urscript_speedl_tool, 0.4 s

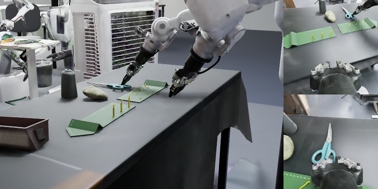R -80 418 1572, -57 82 11, 30 8 95, 11. L 99 333 1129, -38 80 46, 69 -8 72, 21. Camera 433, 0 28 96, 100 0 0

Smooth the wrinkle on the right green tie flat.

speedl(in_tool([0.000, -0.001, 0.001, 0.01, 0.00, 0.00]), a=5) # right
rq_move(181) # right
speedl(in_tool([0.001, 0.002, -0.001, 0.00, 0.00, 0.00]), a=5) # left
rq_move(194) # left
